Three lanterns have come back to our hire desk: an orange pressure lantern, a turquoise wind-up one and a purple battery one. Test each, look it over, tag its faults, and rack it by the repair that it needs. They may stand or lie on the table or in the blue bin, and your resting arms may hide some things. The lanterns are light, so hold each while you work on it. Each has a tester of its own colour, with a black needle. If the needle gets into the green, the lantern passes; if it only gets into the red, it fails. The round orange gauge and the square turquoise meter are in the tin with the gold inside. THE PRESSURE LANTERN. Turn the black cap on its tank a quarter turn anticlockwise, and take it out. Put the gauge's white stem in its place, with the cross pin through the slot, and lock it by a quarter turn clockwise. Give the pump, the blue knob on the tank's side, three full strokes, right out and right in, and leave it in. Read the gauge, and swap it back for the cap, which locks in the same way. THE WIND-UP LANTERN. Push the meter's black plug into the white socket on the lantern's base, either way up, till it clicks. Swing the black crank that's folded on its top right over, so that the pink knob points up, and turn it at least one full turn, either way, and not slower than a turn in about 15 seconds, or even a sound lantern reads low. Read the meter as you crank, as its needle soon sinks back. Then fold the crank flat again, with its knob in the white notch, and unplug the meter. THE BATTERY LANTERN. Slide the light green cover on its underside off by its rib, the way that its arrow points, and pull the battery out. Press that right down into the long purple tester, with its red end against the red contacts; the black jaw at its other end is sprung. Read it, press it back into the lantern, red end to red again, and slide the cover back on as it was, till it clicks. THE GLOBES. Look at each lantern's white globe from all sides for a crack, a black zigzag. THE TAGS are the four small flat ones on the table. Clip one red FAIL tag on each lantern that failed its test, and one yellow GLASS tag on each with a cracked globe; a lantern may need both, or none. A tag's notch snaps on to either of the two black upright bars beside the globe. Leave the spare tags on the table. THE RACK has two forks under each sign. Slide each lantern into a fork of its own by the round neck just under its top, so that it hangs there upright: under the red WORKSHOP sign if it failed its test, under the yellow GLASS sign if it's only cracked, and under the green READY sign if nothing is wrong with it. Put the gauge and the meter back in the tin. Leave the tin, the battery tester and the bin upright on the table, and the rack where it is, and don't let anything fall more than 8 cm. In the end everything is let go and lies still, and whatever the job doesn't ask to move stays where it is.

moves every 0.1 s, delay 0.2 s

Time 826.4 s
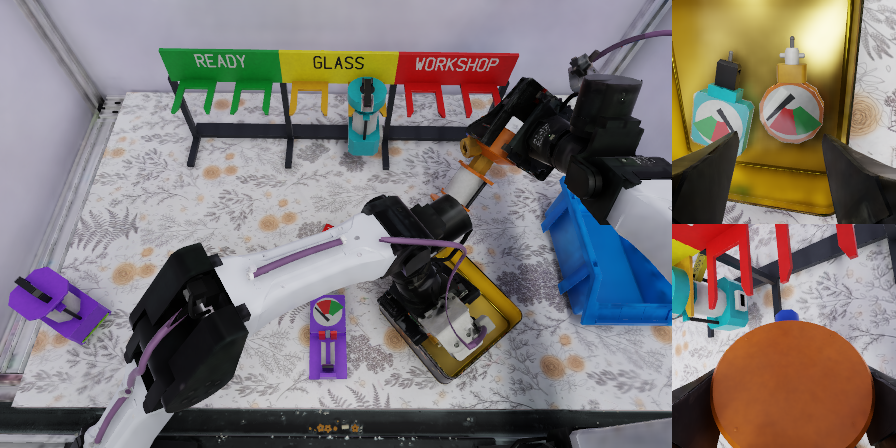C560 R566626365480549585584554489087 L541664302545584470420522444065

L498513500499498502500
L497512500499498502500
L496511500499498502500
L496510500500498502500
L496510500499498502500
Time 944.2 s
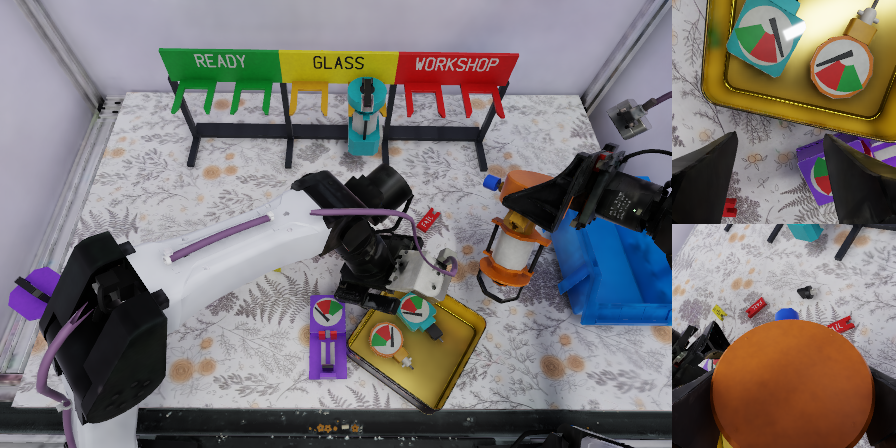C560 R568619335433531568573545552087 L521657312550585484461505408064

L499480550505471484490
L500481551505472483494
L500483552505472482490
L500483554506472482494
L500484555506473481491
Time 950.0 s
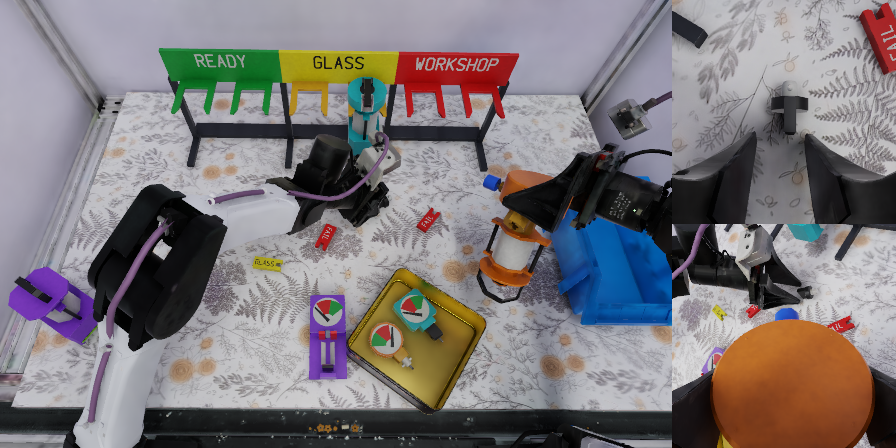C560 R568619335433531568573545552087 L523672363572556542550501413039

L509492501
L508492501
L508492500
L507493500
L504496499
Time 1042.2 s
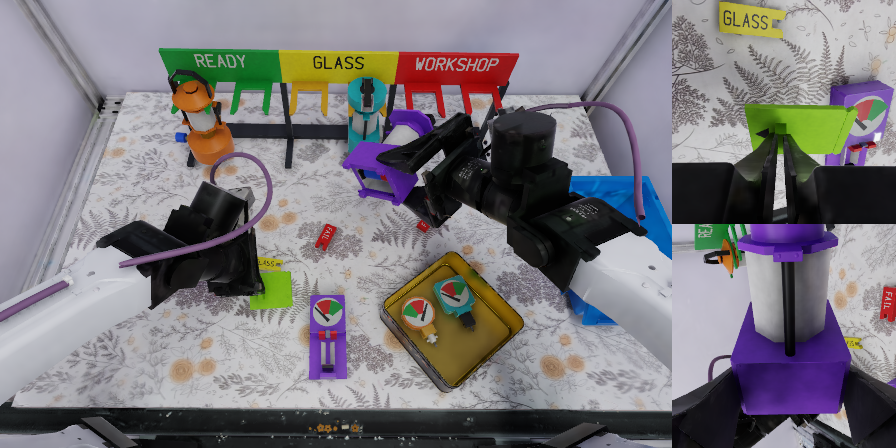C560 R523617341449546573543587475068 L471659313526590534596473497007

L478515458476502520494
L482509467481502516494
L486509475487502513494
L490508483492502510494
L492510487494502508494
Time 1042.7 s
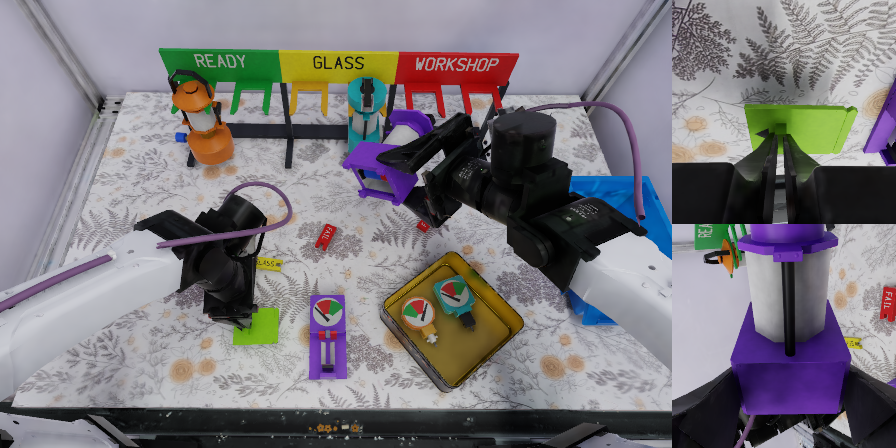C560 R523617341449546573543587475068 L466667301509599509600490501007

L492512488494502507494
L492512488495502507494
L492512487495502507494
L492512487495502507494
L492511487495502507494
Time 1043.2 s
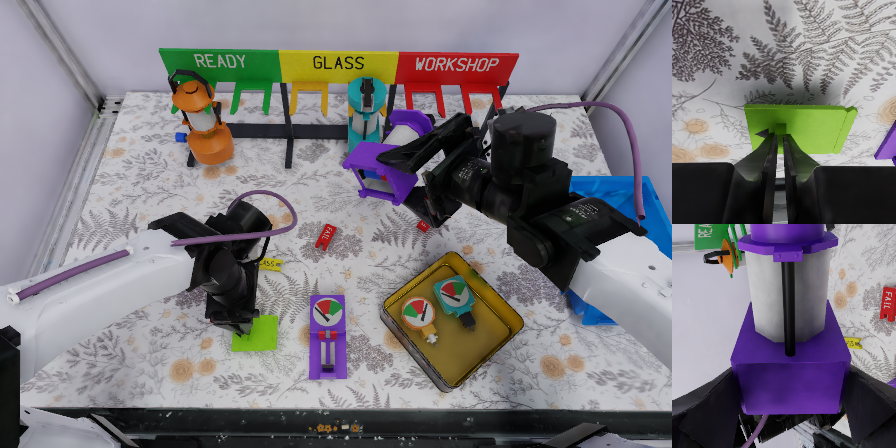C560 R523617341449546573543587475068 L465671300506600505600494500007

L492511487495502507494
L492509487495502506494
L492506487496502506494
L492504487496502506494
L492504487496502506494
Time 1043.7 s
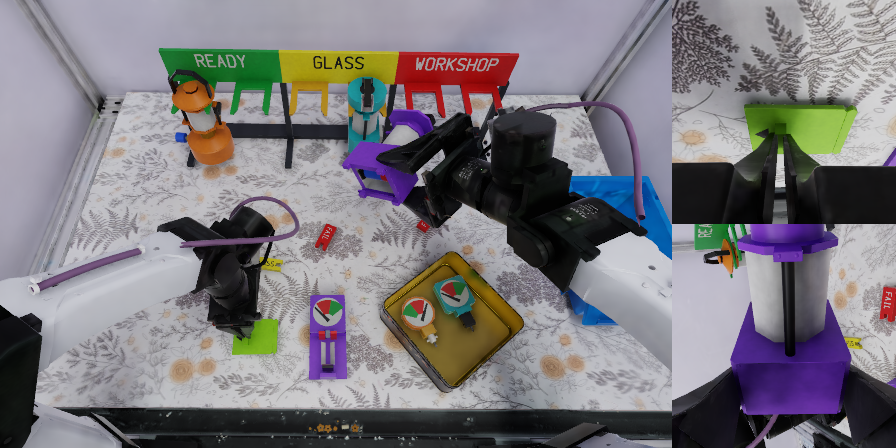C560 R523617341449546573543587475068 L465674300505600504600495500007

L492504487496502506494
L492504487496502506494
L492504487496502506494
L492503487496502506494
L492503487496501505494
L492503487496501505494
L492503488495501505524
L492503488495501505524
L492503488496501505521
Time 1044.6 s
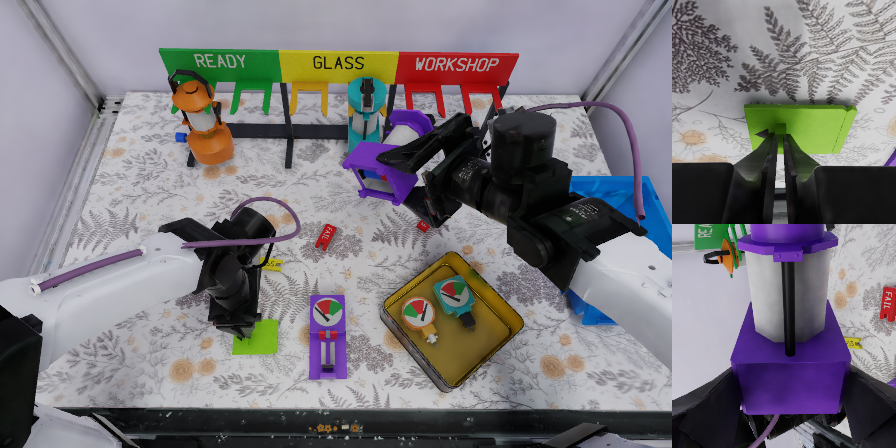C560 R523617341449546573543587475068 L465674300505600505600495500008

L493501490496501505500
L495499493497501503500
L497498496
L498498499
L500483501
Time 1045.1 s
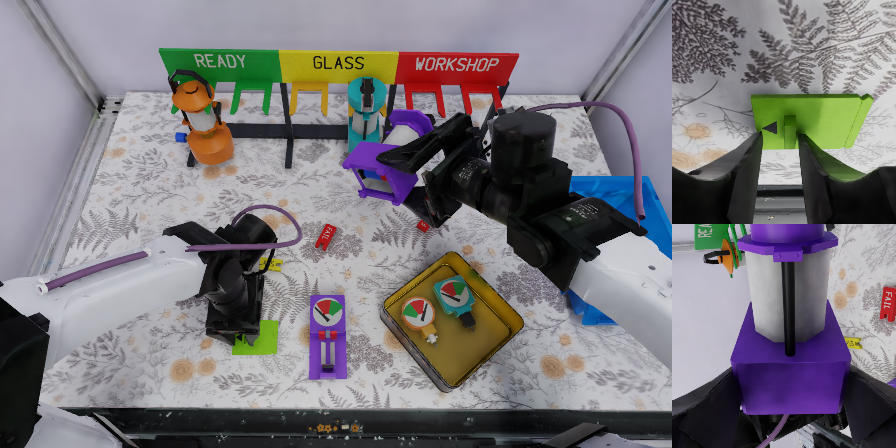C560 R523617341449546573543587475068 L463675296501600501600499499030

L501468502501501500500
L507460508507507498500
L514456514513514495500
L517461515517520493500
L518467516518523493500
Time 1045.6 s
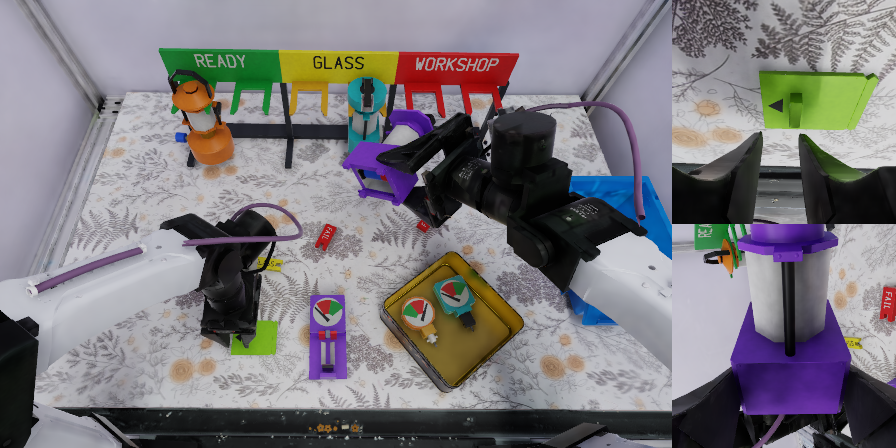C560 R523617341449546573543587475068 L463670295498600499600502497030

L518473518519523494500
L520474521520524494500
L523474525522524492500
L525473527524524492500
L526472528525524491500
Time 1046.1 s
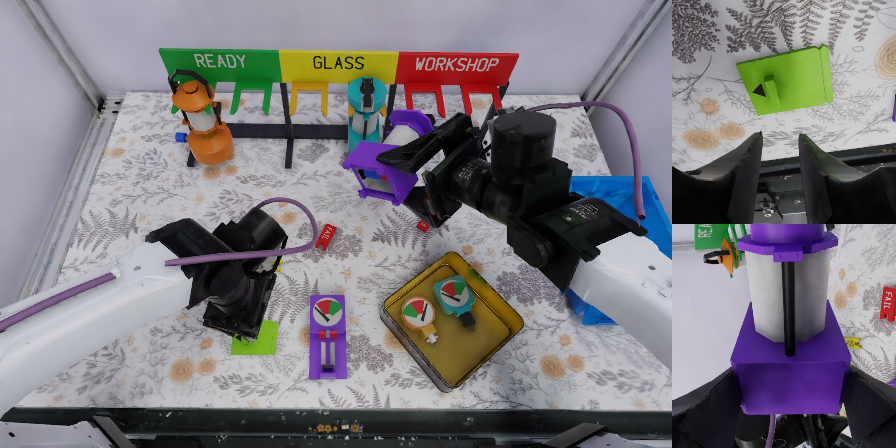C560 R523617341449546573543587475068 L467662297504599513596500472030

L526472527526524492500
L525473526526523492500
L524474524526523493500
L524475524526522494500
L525474524526522494500
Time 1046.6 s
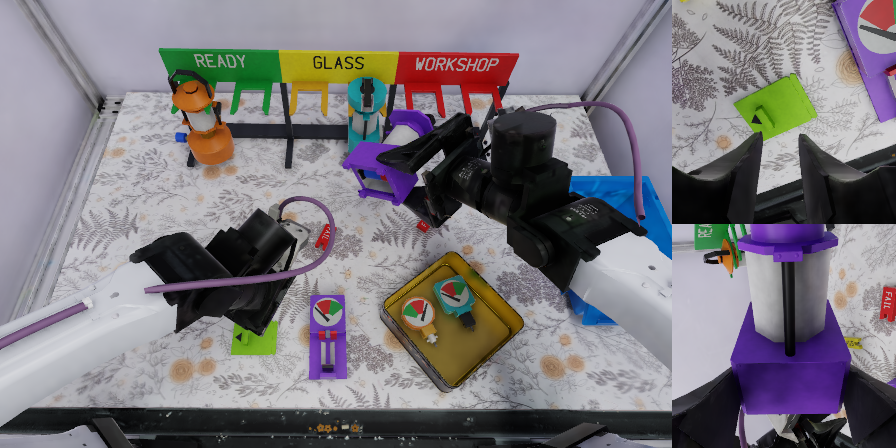C560 R523617341449546573543587475068 L474656302516593532585503447030

L527472525527521494500
L527470525528521494500
L528468526529520493494
L528466526530519493494
L529465526531518493494
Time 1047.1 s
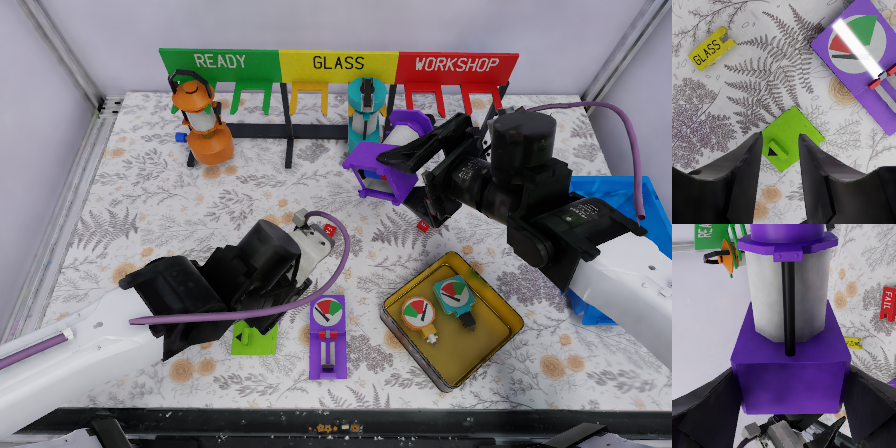C560 R523617341449546573543587475068 L480651306528584546569516430029

L530463526532518493500
L531461526533517493500
L531458526533516492500
L531455526534514492500
L531453526535513491500
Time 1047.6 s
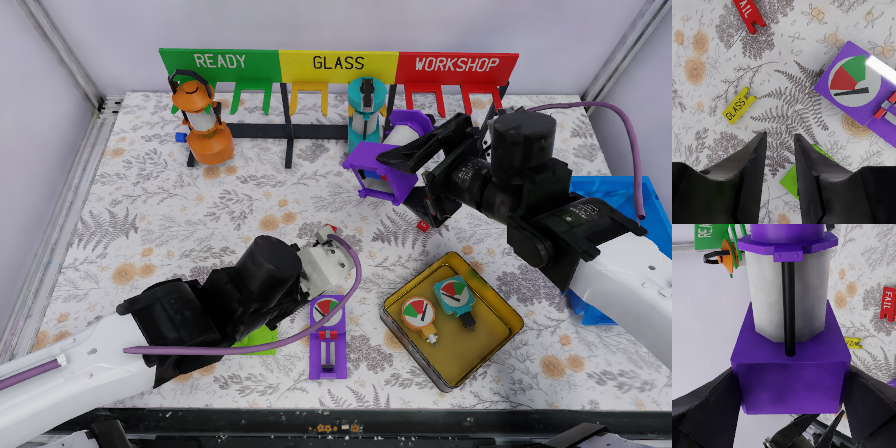C560 R523617341449546573543587475068 L486647311540570559553535423023

L531451526536512491495
L531449525537511491495
L531447525537509491495
L532447524537508491500
L531449523537506492500
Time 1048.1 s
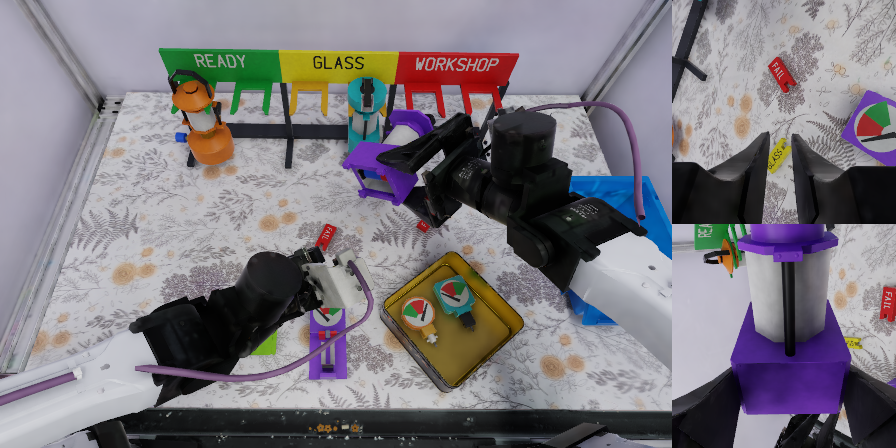C560 R523617341449546573543587475068 L494641317551549570541558429019

L529450522537505492500
L528447521537503491500
L527444521538501490500
L524446520532500490500
L519450517526500490500
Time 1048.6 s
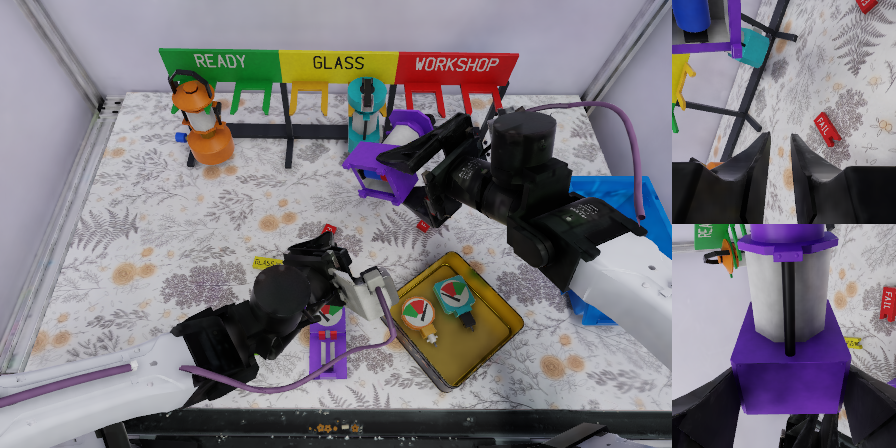C560 R523617341449546573543587475068 L504634323558525578535579449018

L514452515521499489500
L513451513518500488500
L512452513516500488500
L512453512514500488500
L511455512513499488500
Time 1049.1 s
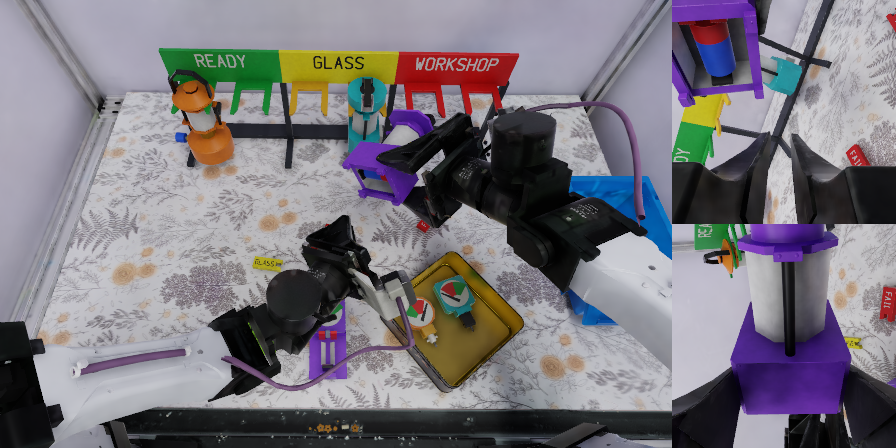C560 R523617341449546573543587475068 L510631328559511580533587464018

L510458512513499489500
L508461511512499489500
L505463509510500490500
L504462508509500490500
L503462507509500489500
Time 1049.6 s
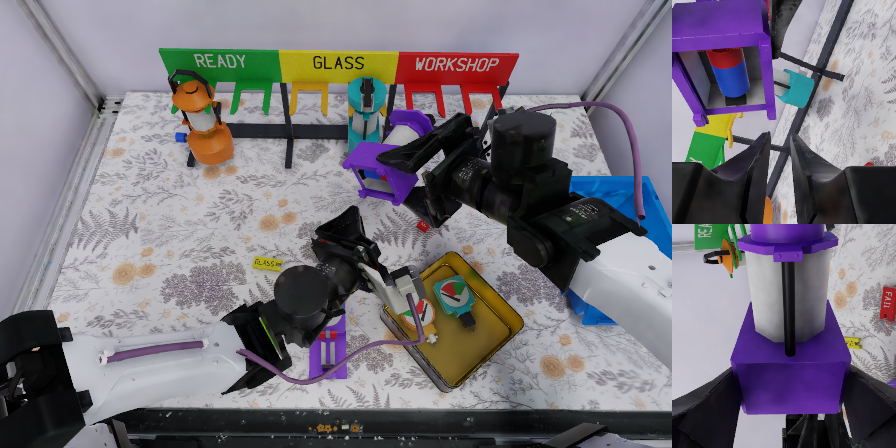C560 R523617341449546573543587475068 L513629330559505581534589469018

L504462506509500489500
L503464505508500490500
L503465505508500490500
L503468504507500490500
L501475503506500492500
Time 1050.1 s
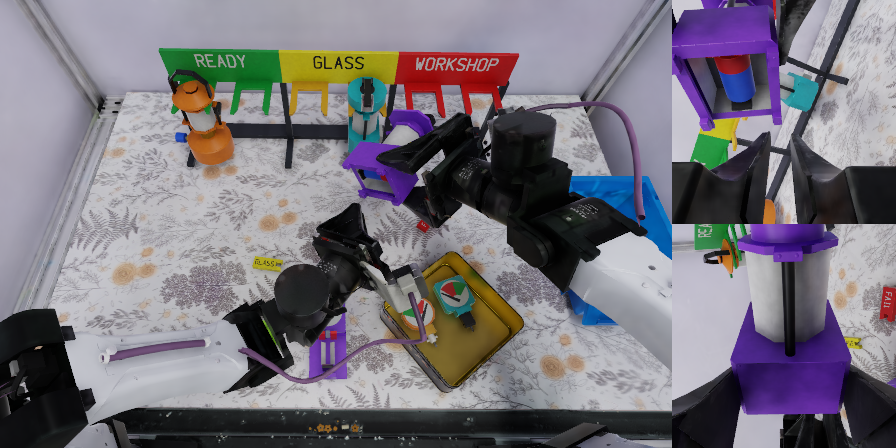C560 R523617341449546573543587475068 L514626331559502581536589472018

L499484502504500495500
L498491502502500497500
L499496501
L500498500
hold
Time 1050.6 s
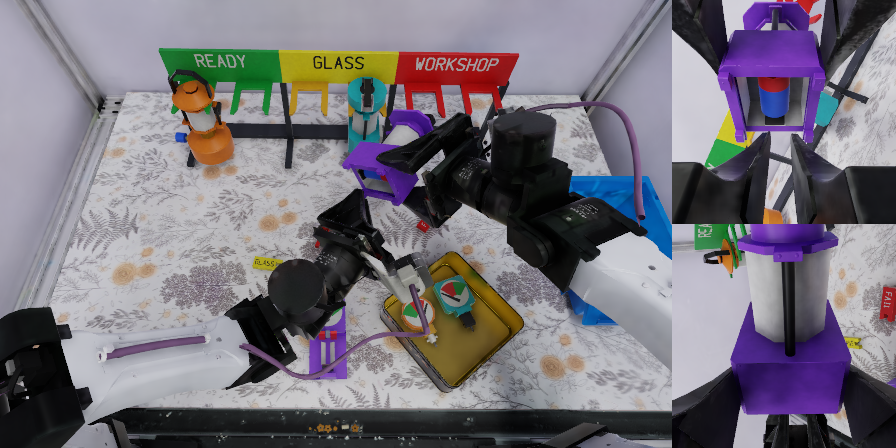C560 R523617341449546573543587475068 L514620332558494581542587476018

L501499499
hold
hold
hold
hold
hold
